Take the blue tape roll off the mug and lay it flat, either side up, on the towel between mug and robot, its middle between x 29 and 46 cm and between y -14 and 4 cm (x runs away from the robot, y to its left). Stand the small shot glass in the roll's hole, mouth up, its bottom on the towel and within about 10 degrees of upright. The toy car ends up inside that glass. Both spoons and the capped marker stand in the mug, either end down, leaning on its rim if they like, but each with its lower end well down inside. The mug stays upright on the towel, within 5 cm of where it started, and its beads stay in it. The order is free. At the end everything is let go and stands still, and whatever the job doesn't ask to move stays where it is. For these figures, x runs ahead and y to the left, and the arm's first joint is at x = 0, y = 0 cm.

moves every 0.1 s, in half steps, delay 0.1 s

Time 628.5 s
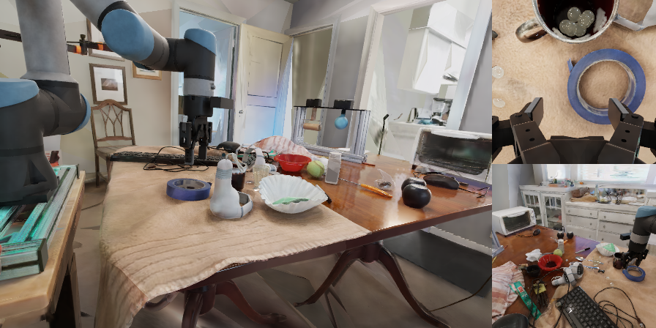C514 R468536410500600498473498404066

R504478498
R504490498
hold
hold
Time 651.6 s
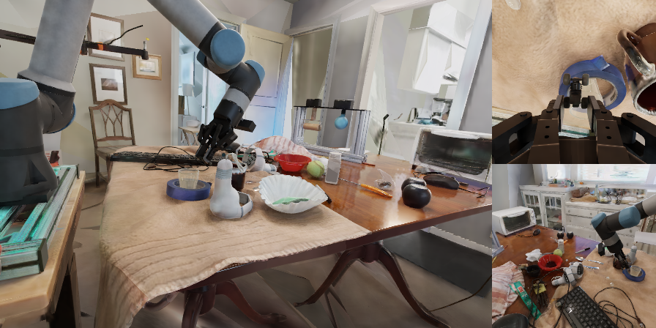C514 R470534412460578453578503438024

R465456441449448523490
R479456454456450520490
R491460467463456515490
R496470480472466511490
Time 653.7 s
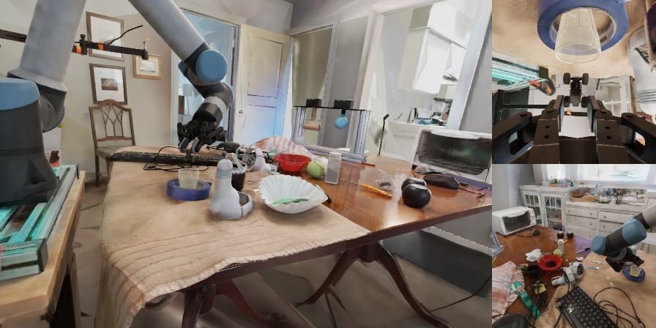C514 R464528400481550415598500478024

R501532497507500497490
R501522497
R501522497
R499524498503500501490
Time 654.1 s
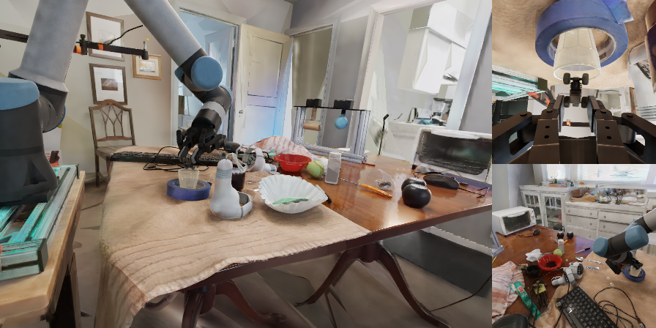C514 R465533400482553417598499478024

R499528498
R501518497
R502510499
R502504499500500500514
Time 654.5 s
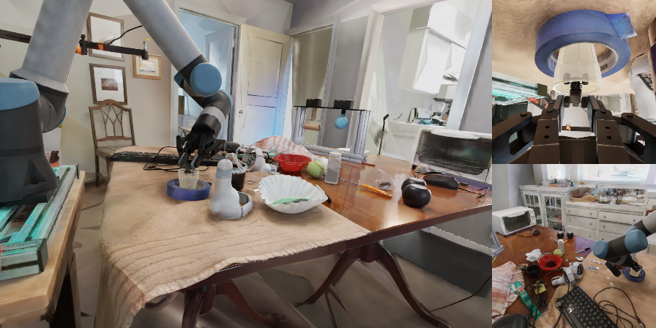C514 R464537399482554418598500478024

R502502499500500500511
R502500499500500500511
hold
hold
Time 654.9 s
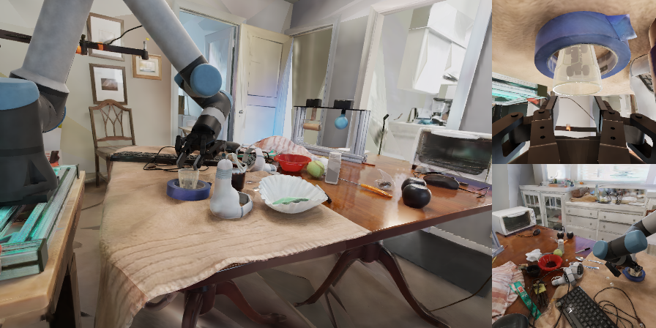C514 R464537399482554418598500478035

hold
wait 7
R502488504501500497494
R501478508501500497494
R501480508500500500495
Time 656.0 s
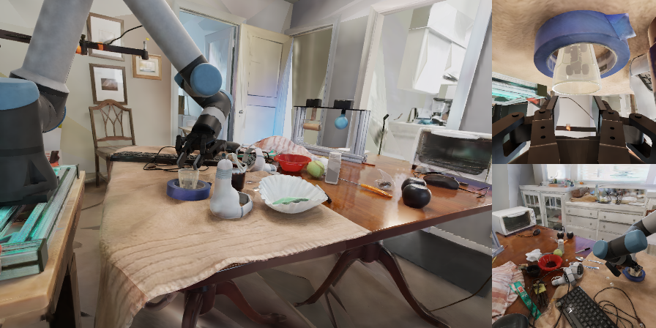C514 R465536400482554418598500478032

R502480510
R503476512
R502468514
R502466514
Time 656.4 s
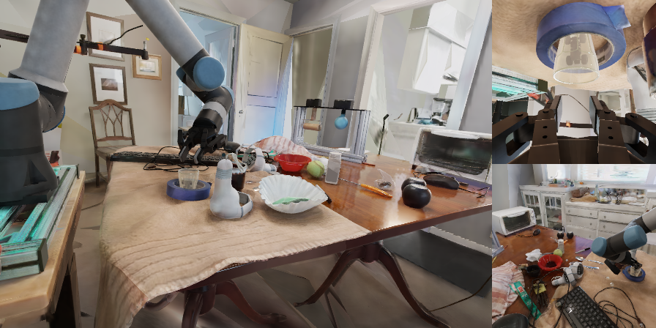C514 R465532401482554418598501478029

R502466514
R501472513
R501474513
R501472513
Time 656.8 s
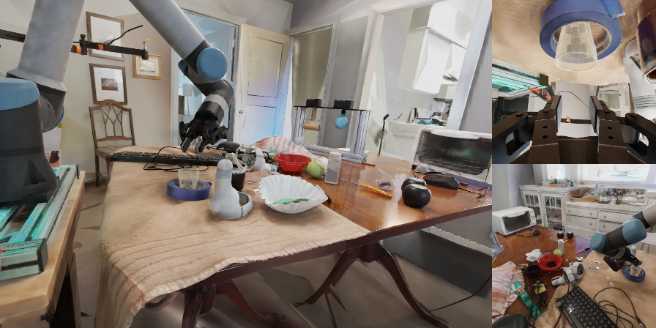C514 R466527403482554418598501478029

R502466514
R502466514
R502466514
R501472513
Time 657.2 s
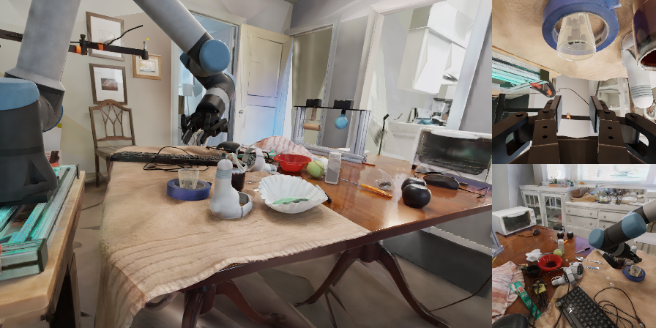C514 R466522405482554418598501478029

R501472513
R501472513
R500478511
R499488507
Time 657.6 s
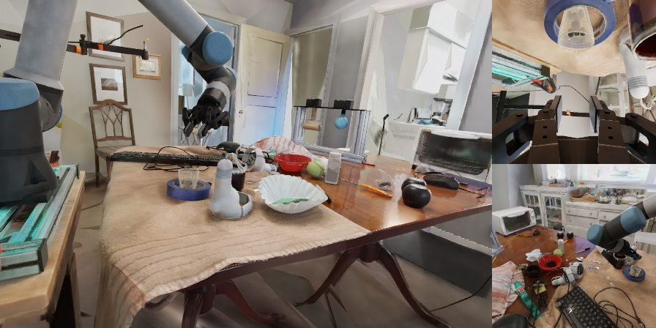C514 R467518407482554418598501478029

R499496503
R499496503
R499496503
hold
hold
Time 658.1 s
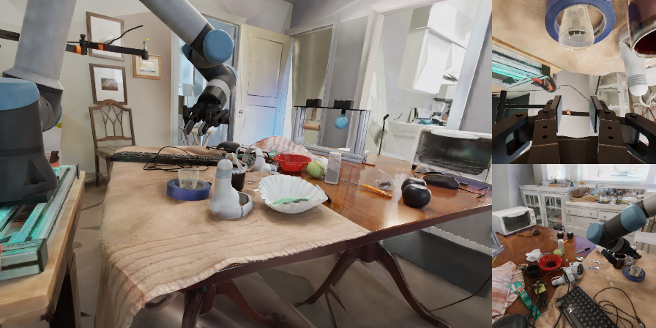C514 R466517408482554418598500478029

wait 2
R503506501503504497500
R509520507513514490500
R525542518527526482500
R544560529541538474500
R568568539554546467500
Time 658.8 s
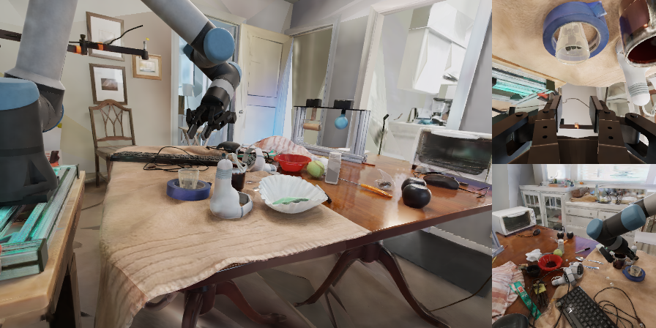C514 R469521410478565427595496468029

R593566548562550462500
R619556553565548458500
R640538553566546456500
R650516544564540455500
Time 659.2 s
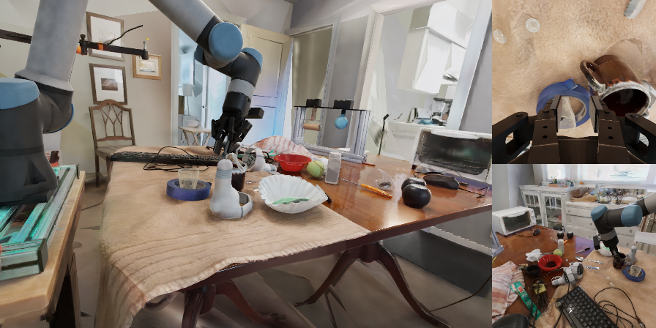C514 R487532419481592465579493439029

R648496534560532456500
R630482522549522461500
R602478512537516468500
R562484505522510480500
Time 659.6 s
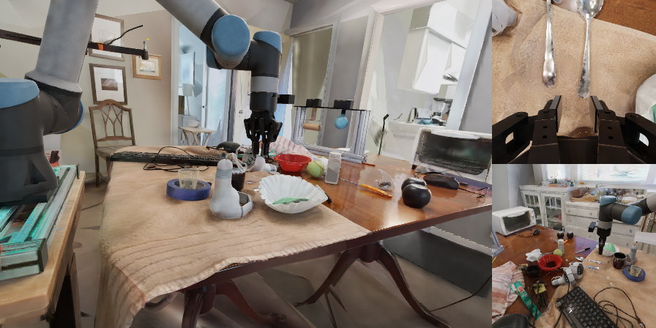C514 R513530426505600502564498423029

R528496499510504492500
R506504498
R501506497
R501506497
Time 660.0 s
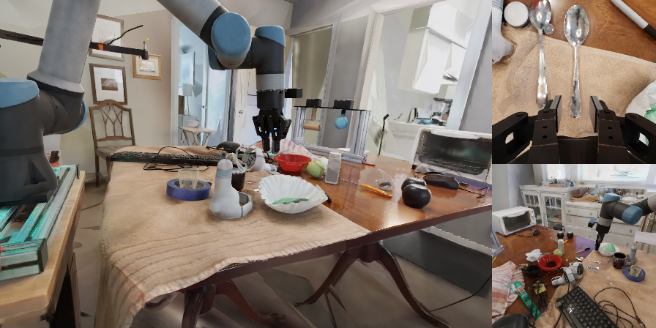C514 R518528426511599508562500421029

R501506497
R501504497
hold
hold
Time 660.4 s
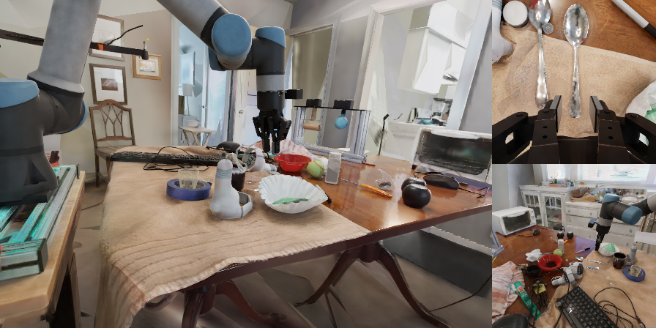C514 R518529426511599508562500421029

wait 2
R500512500
R500524500497500499500
R498526501
R496528502497500497500
R496530502
